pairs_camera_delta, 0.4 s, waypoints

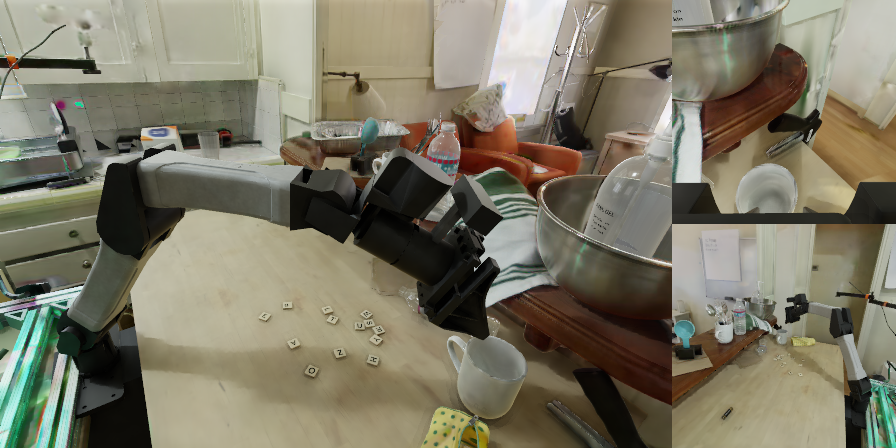R 180 125 440, 86 49 13, -13 46 -88, 38. Camera 488, 3 -88 -47

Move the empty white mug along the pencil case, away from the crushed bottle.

position x=+17 y=+36 z=+4 rotation rx=+0.4 ry=+1.4 rz=+2.9 grip=-1
